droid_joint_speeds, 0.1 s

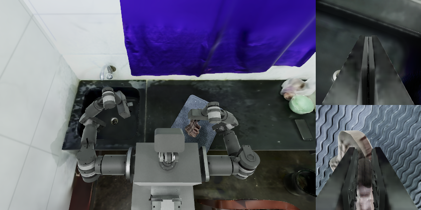R joints 162 -89 44 109 73 -132 -88, 324 -221 118, 13 8 -99, -2 -100 -8, 8. L joints -145 -76 135 -115 -65 118 -5, 381 241 134, 7 -23 -97, -95 -31 1, 0. Camera -122 36 1208, 46 1 -89, 0 -100 -1

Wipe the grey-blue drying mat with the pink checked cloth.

[0.01, 0.00, -0.01, -0.03, -0.01, 0.00, 0.02, 1.00, 0.00, 0.00, 0.00, 0.00, 0.00, 0.00, 0.00, 1.00]
